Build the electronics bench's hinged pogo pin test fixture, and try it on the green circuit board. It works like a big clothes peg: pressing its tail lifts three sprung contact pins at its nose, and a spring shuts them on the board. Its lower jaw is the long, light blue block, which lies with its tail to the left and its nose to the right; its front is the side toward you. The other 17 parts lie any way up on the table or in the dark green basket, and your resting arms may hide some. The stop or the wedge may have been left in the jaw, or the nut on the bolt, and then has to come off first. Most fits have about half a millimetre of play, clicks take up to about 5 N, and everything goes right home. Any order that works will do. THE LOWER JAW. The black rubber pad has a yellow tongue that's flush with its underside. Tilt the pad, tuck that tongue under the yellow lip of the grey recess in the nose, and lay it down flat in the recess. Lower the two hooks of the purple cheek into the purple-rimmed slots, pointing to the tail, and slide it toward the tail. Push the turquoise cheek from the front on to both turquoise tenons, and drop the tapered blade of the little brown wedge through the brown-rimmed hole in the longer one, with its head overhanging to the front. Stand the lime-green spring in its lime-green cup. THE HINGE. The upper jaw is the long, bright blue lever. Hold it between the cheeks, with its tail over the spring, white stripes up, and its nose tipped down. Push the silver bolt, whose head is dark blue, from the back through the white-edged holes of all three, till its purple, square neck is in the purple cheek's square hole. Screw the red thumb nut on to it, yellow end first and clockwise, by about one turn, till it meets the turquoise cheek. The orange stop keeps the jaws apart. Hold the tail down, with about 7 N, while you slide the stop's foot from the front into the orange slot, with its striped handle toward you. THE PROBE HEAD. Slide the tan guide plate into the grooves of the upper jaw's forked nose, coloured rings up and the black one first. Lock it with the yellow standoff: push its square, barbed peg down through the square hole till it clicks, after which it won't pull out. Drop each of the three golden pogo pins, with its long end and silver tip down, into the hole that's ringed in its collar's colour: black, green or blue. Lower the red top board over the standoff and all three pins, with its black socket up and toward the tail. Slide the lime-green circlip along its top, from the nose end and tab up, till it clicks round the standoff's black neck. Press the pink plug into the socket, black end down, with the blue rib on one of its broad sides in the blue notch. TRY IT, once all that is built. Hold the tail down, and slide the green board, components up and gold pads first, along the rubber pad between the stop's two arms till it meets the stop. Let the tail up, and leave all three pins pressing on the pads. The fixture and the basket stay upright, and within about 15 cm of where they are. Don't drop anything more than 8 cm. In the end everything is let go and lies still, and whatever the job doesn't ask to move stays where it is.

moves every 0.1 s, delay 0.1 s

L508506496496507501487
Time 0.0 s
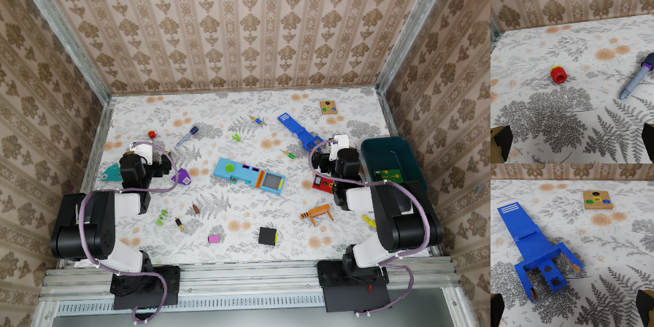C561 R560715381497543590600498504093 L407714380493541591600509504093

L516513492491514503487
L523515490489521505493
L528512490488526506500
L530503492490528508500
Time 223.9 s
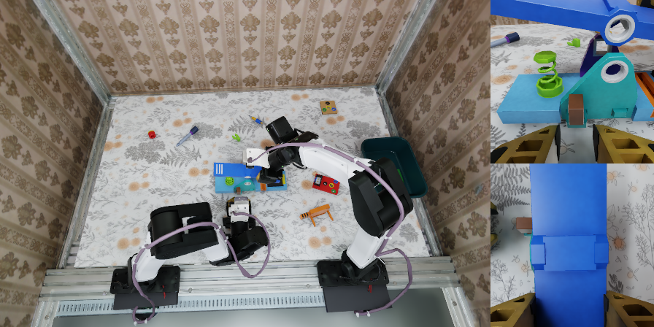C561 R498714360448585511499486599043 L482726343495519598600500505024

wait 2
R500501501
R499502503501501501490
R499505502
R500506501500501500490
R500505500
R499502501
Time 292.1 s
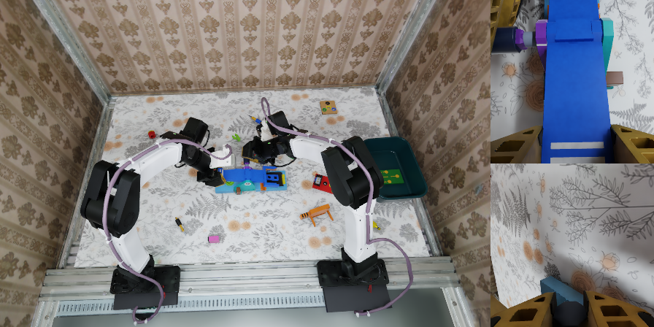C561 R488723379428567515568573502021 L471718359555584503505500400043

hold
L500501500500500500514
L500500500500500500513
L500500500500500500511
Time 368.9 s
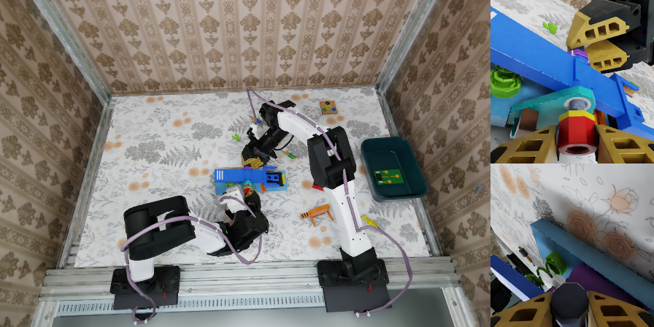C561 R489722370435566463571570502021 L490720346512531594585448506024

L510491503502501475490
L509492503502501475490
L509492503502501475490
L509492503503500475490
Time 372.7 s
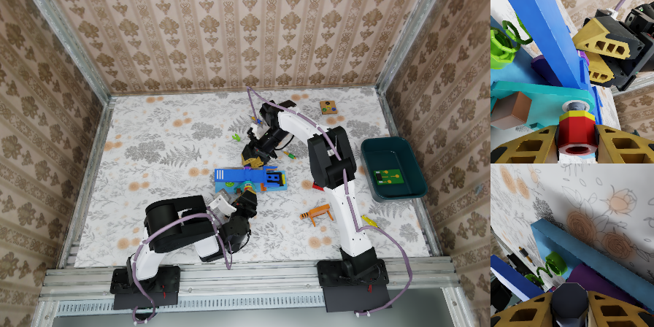C561 R489722370435566463571570502021 L491721347526518595547412504024

L491513501495503517490
L490512500495503521490
L489512499496502525490
L490510498496501527490
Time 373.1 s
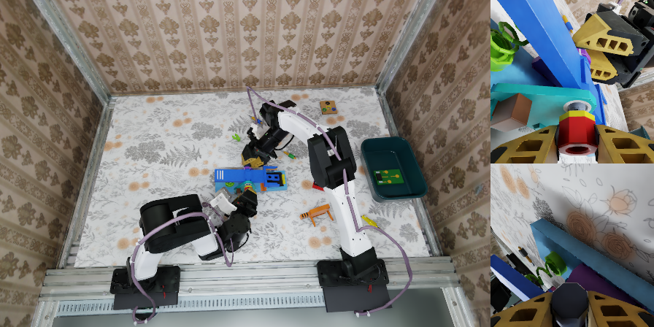C561 R489722370435566463571571502021 L491721347527523594554416505024

L490511498496501529490
L490511497496501530490
L490511496497501531490
L489510496497501531490
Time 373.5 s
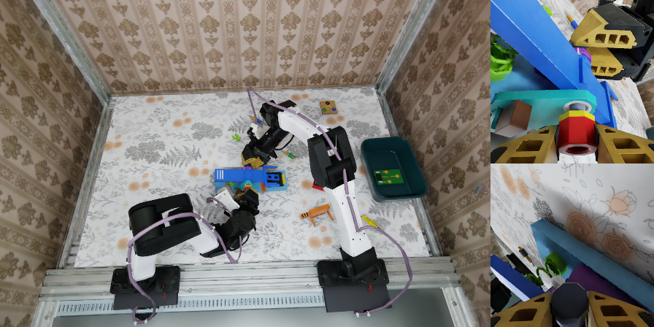C561 R489722370435566463571571502021 L491721347522529593568427506024

L488509497497501531490
L488508497497501531490
L488508497497501531490
L487508497497501531490
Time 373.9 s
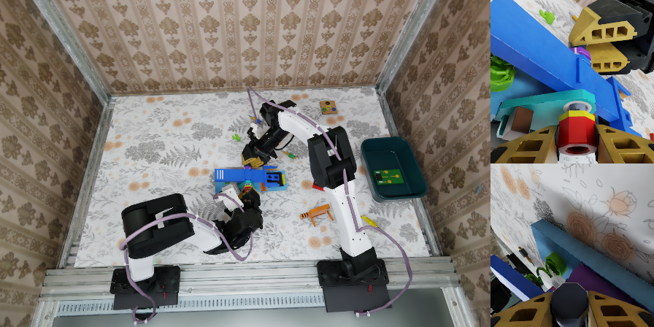C561 R489722370435566463571571502021 L490721347516534593581442507024

L487507497497501531490
L487506496497501531490
L487505496497501531490
L487505496497501531490
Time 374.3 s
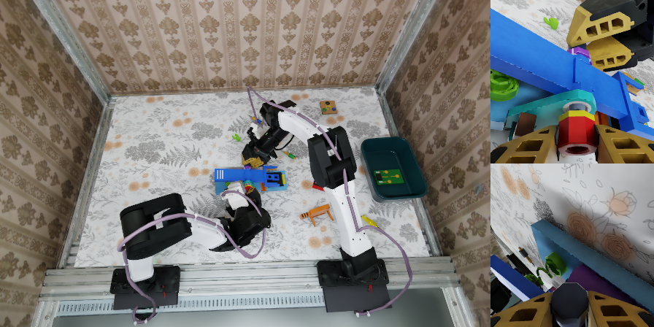C561 R489722370435566463571571502021 L490721348508537592591460508024

L486504497497501531490
L486504497497501531490
L486503497498501531490
L486503497498500531490
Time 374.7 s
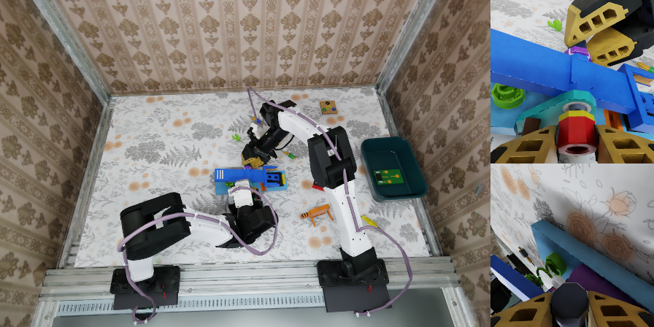C561 R489722370435566463571571502021 L490721348502542591597479508024

L486502497499500532490
L486502497500500532490
L486501497500500532490
L486500497501500531490
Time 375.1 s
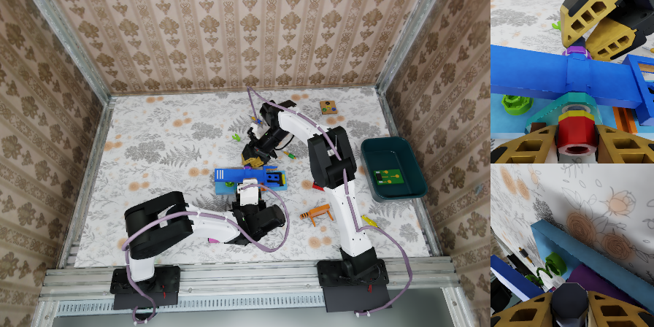C561 R489722370435566463571570502021 L490721348492543590600503507024

L486500497501500532490
L486499497501500531490
L487498497501500532490
L487498497500500531490
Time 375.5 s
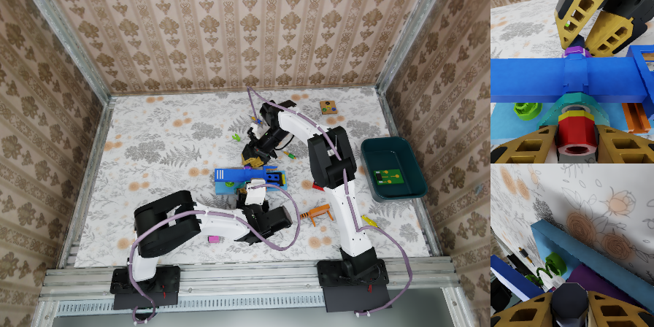C561 R489722370435566463571570502021 L490721348485542589598520507024

L487497497500501531490
L487496497501501530490
L488496497501501530490
L488495497501501530490
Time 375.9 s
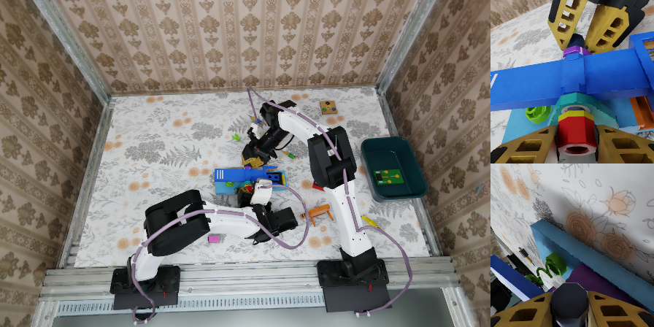C561 R489722370435566463571570502021 L490721348477540589592539507024

L489495497501501530490
L489494497501501529490
L490494497501501529490
L490493498501501527490
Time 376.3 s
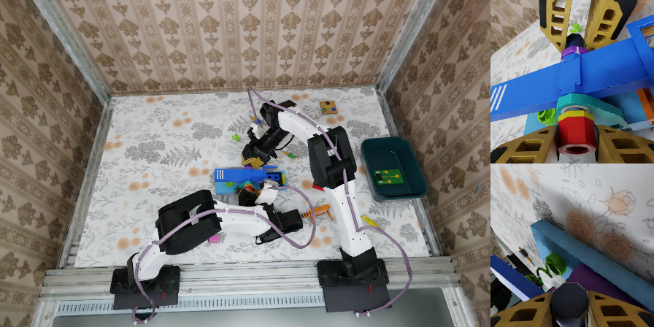C561 R489722370435566463571570502021 L490720348468535588580560505024

L490493497502502526490
L492494498502502524490
L494495498502502522490
L495495499502502522490
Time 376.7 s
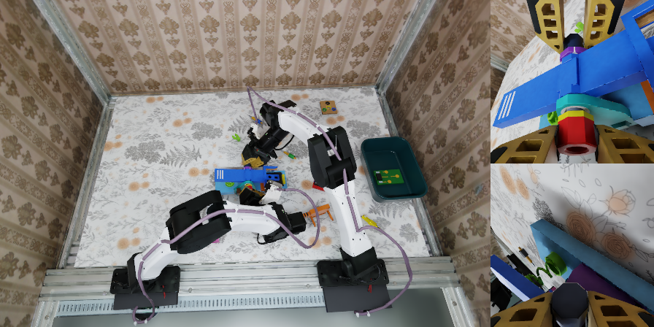C561 R489722370435566463571570502021 L490720348464531588571571504024

L495495499502502522490
L497496499503502519490
L500498500503502516490
L499498500503502512490
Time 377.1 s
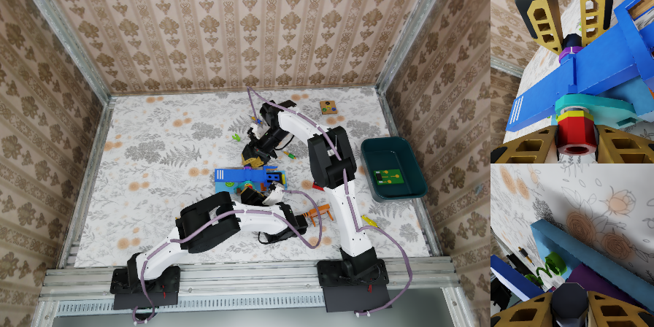C561 R489722370435566463571571502021 L490720348459527587560580503024

L499498500503502509490
L499498500503502506490
L500498500503502506490
L499498500503502506490
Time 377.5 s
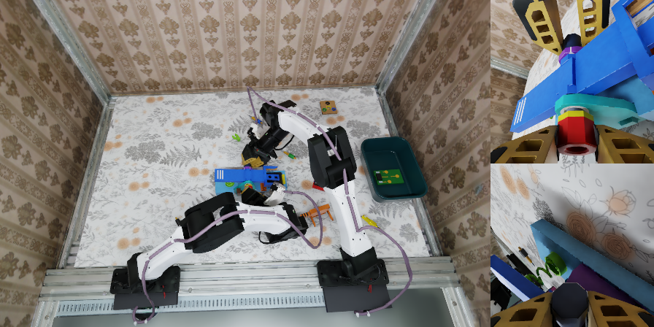C561 R489722370435566463571571502021 L490720348459526587558581504024

L499498500503502506490
L499498500502502505490
L499498500502502504490
L499498500501502504490
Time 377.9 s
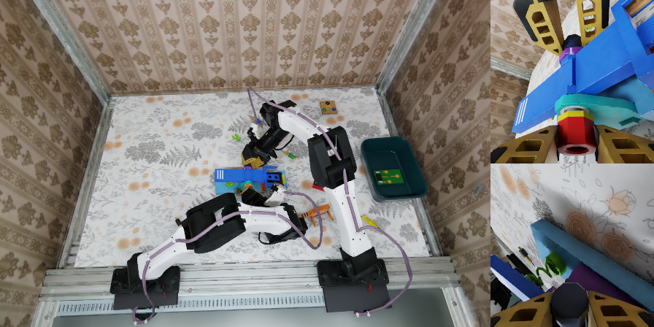C561 R489722370435566463571571502021 L490720348459524588556583504024

L500498500501501503490
L500498500501501503490
L499498500
L500498500
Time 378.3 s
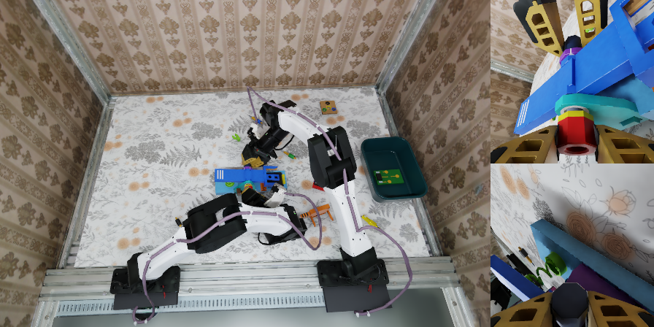C561 R489722370435566463571571502021 L490720348459522589554584504024

L500498500
L500498499
L500498500
hold
hold
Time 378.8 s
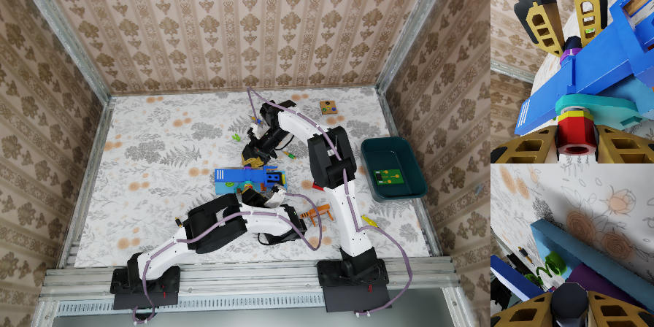C561 R489722370435566463571570502021 L490720348459522589554584505024

hold
hold
L500499500500500500524
L500499500500500499524
L500499499500500499517
